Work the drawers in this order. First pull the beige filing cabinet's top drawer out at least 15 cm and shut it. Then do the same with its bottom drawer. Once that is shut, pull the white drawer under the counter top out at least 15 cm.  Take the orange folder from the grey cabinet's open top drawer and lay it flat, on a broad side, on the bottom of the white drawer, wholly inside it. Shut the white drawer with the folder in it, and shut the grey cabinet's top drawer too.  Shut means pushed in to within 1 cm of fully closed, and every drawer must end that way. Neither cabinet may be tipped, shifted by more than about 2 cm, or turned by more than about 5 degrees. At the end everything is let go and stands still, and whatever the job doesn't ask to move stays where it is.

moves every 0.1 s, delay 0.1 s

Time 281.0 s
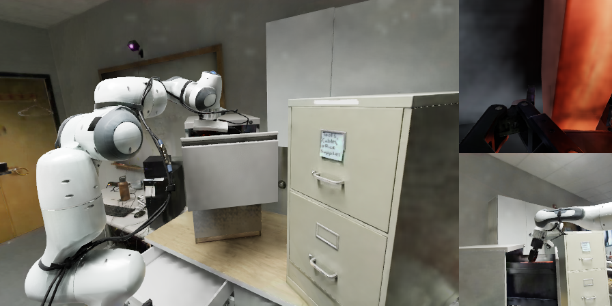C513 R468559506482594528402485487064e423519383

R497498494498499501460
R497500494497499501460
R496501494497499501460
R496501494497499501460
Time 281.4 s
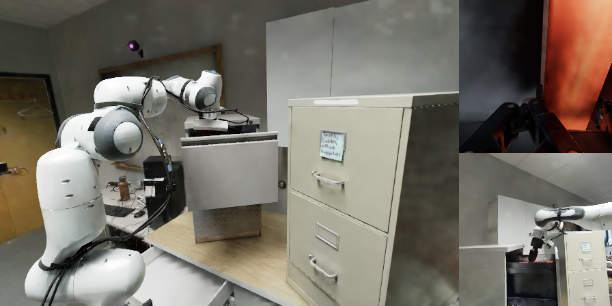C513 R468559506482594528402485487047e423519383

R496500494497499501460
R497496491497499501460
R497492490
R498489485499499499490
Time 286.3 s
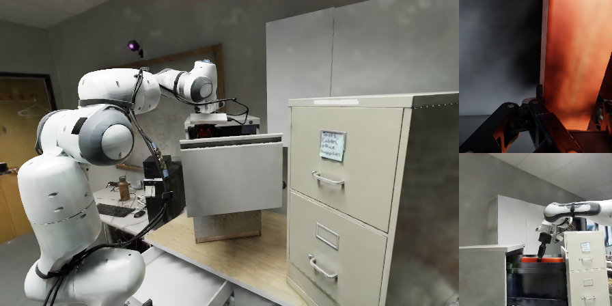C513 R469552493489596527401493485047e423517371

R504441512502497491490
R502431509503497490490
R497425503504497489490
R493423498504497487490
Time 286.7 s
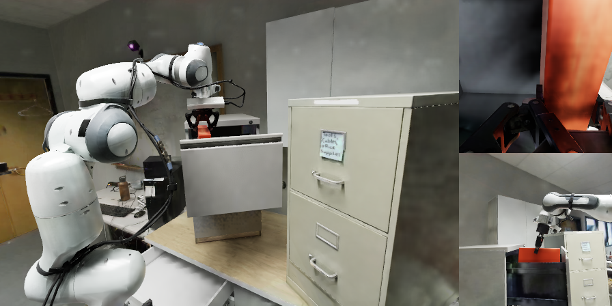C513 R469535496494595531401499483047e423517376

R488425493504497485490
R485427490504498483490
R479431488504500482490
R474434487505501481490
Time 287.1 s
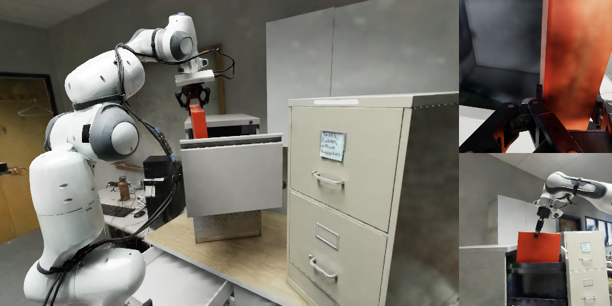C513 R463512493504593536403512480047e422518379

R466439485507502483490
R459444483508502485490
R458457482509501491490
R459469482509500496490
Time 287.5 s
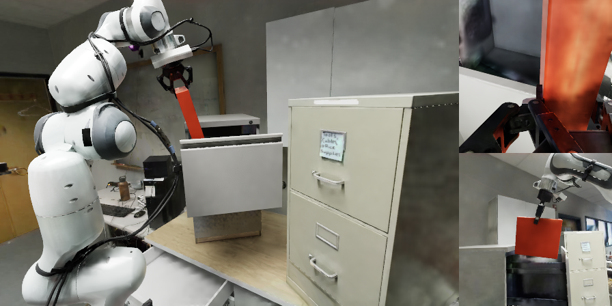C513 R450494489518589543406528481047e419517377

R465479484509499499490
R476490488507499500490
R480498492507499500490
R483502496507499500490
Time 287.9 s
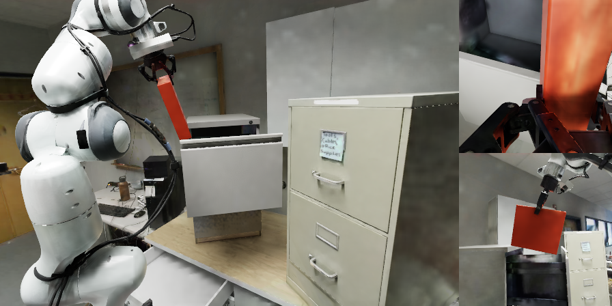C513 R438486483516586549406528482047e417516372

R483505498507499500490
R484505498507499500490
R487505499507499499490
R491505499506500499490
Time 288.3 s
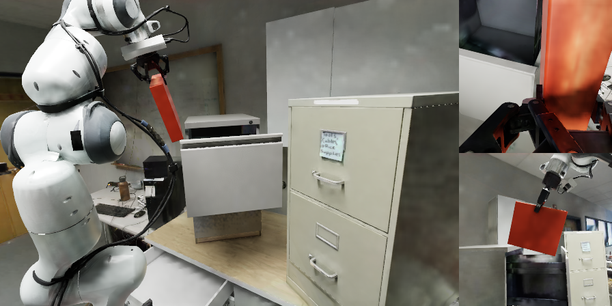C513 R432485482513584553405526483047e418516365

R493505500506500498490
R494504500505500498490
R494504501505500498490
R494503501505500498490
